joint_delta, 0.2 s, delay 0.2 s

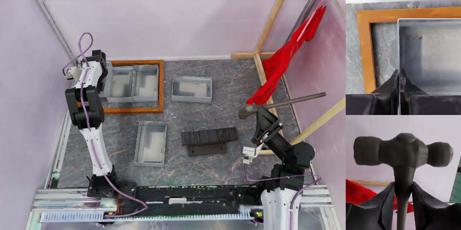R joints -13 17 20 9 -54 -97, 229 -234 323, 74 67 11, -26 13 96, 26. L joints 10 128 108 -63 -39 -79, 435 465 86, -2 64 -77, 100 3 0, 3. Camera -165 30 998, 48 4 -88, 5 -100 -2

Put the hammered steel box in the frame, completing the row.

R502499499520502500474 L507482505495495493497
